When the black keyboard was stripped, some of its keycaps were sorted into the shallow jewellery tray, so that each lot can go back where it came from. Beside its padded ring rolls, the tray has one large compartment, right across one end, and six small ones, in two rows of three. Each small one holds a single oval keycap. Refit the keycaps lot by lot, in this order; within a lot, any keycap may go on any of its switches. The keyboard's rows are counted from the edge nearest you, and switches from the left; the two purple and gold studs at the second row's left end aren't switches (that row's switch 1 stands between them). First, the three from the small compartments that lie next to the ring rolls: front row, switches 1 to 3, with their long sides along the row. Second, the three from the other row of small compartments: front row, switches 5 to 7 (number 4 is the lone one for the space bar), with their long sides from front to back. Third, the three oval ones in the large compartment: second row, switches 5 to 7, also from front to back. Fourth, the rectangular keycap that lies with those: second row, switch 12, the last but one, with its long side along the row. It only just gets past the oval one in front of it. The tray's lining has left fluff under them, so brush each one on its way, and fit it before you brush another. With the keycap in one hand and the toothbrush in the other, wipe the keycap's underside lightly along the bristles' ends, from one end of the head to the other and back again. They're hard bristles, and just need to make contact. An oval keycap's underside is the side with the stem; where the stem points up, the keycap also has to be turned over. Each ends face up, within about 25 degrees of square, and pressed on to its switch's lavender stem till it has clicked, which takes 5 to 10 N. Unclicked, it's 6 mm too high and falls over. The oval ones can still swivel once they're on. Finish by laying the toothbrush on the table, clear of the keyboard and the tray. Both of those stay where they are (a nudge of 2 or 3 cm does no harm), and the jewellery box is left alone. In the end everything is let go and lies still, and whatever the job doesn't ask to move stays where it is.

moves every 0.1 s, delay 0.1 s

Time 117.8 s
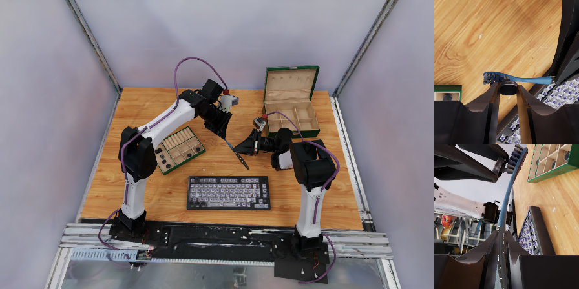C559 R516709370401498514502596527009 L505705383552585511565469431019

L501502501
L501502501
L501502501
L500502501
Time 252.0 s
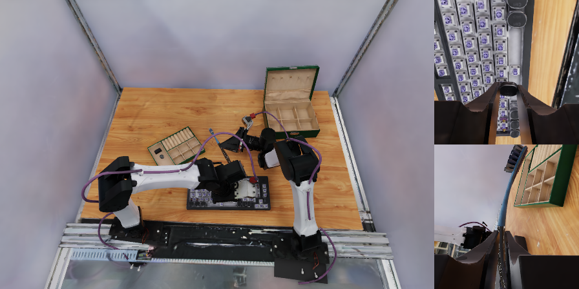C559 R502715379403497523504595531009 L504723322533595500497501400019

L496511512506498504490
L497510511506499503490
L497509512506499503490
L497506513506498502490
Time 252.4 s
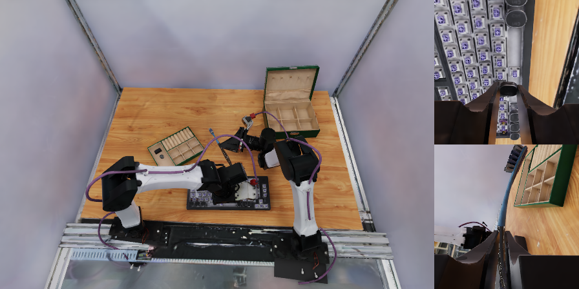C559 R502715379403497523504595532009 L504726322529596500497501400019

L497503513506498501490
L498501513506498501490
L498501513506498501490
L497501513506498501490
L498500513506498500490
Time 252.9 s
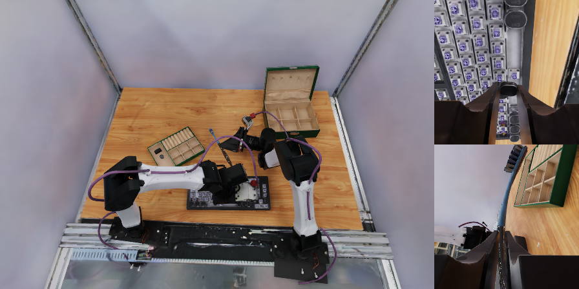C559 R502715379403497523504595532008 L504727322528596500497501400019

L498500511505498500490
L498500509503499500490
L499499505
L499499503
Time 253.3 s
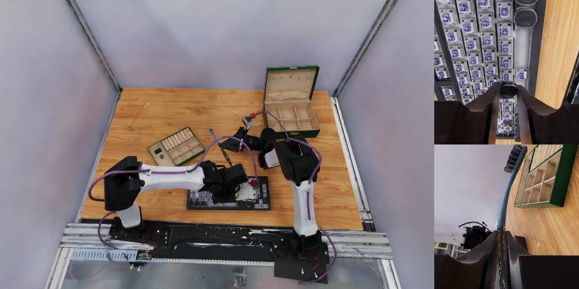C559 R502715379403497523504595532008 L504727324528596504497505400019

L499499502
hold
hold
hold
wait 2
